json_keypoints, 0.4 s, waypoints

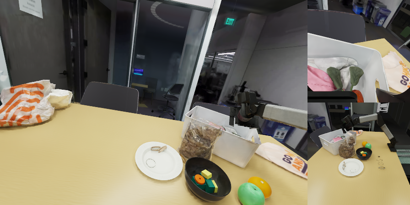R 597 -91 173, 66 -60 -45, -55 -79 26, 74. Camera 16 508 451, 94 -12 -33, -7 -98 17
{"arm": {"points": [517.9, -18.6, 227.4, 622.5, -53.5, 160.7, 570.9, -128.2, 185.2]}}

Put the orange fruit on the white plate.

{"arm": {"points": [375.0, -18.5, 296.4, 484.2, -35.9, 230.3, 443.6, -117.9, 251.5]}}
